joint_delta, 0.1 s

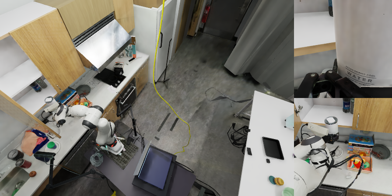R joints 13 -9 3 -127 -113 150 -56, 657 125 515, 94 -22 -24, -22 -97 1, 81. Camera -697 215 1871, 35 -47 -81, -80 -60 0

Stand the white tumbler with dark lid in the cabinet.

R487485475576596601359488
